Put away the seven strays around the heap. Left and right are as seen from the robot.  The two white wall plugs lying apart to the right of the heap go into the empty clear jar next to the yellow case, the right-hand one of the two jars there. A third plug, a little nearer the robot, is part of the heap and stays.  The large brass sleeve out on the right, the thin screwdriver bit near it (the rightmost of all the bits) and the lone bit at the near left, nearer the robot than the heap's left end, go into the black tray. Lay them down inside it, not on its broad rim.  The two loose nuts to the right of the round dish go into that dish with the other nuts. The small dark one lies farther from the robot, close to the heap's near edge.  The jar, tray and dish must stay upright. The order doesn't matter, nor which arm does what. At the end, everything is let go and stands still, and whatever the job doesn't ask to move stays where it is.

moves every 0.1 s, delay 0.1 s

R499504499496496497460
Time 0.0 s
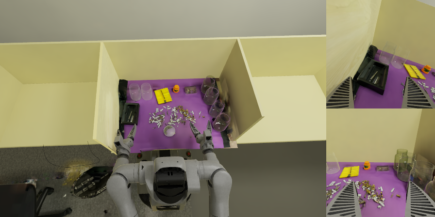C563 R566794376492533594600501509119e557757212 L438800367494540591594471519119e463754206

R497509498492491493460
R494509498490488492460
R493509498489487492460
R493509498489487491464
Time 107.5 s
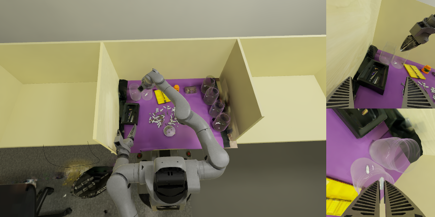C563 R465806457478590538431458559013e533732354 L438800367494540591594471519119e463754206

hold
hold
hold
R503489495
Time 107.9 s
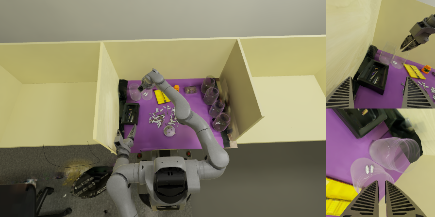C563 R465806457478590538431458559015e535730356 L438800367494540591594471519119e463754206

R505479490
R507468487501500501514e568462527
R517460484502501500514e567459522
R521456479501502500508e559461514
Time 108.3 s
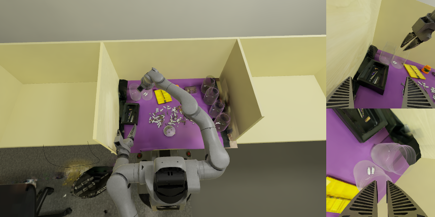C563 R466800453478590536429459558025e544724360 L438800367494540591594471519119e463754206

R521460477
R517471482
R513478485
R508488491
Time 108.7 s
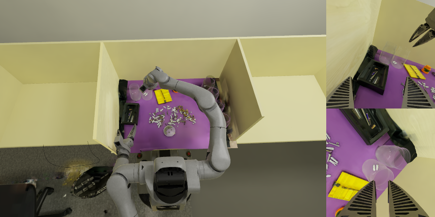C563 R472787444478590537430459558029e561713364 L438800367494540591594471519119e463754206

R504495498
R502498500
hold
hold
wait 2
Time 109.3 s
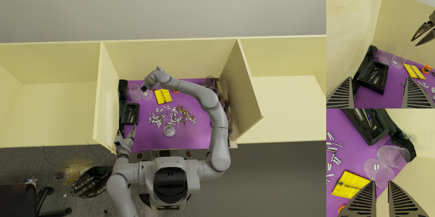C563 R473785443478590537430459558029e563711364 L438800367494540591594471519119e463754206

hold
hold
hold
hold
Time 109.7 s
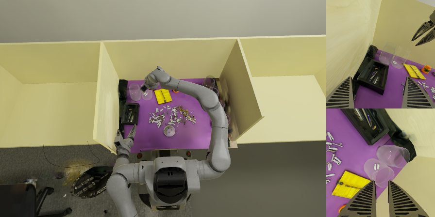C563 R474785443478590537430459559029e563711364 L438800367494540591594471519119e463754206

hold
hold
hold
hold
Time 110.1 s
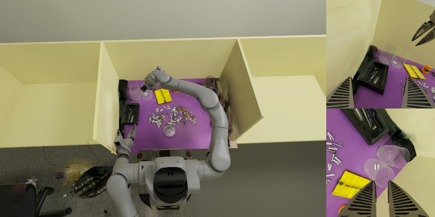C563 R474785443478590537430459559029e563711364 L438800367494540591594471519119e463754206

hold
hold
hold
hold
